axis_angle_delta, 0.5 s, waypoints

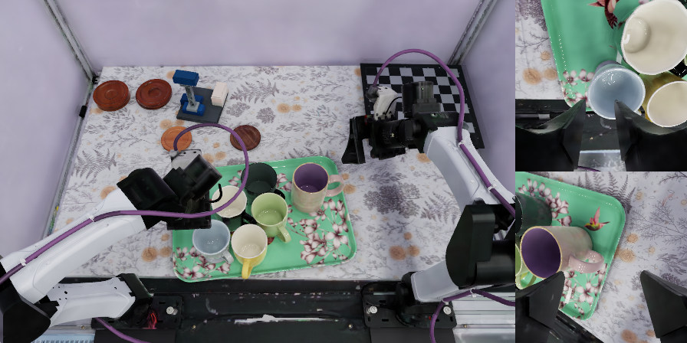R 329 -212 161, 43 51 -75, 40 -85 -35, 89. L 165 162 160, 44 -3 -90, 1 -100 4, 32. Camera -182 7 948, 51 2 -86, 0 -100 -3

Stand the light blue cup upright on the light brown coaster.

right position: 0.0 0.0 0.0; gripper: 8.9
left position: -1.5 1.4 -1.9; rotation: 0.87 0.46 0.19 3.2; gripper: 3.2
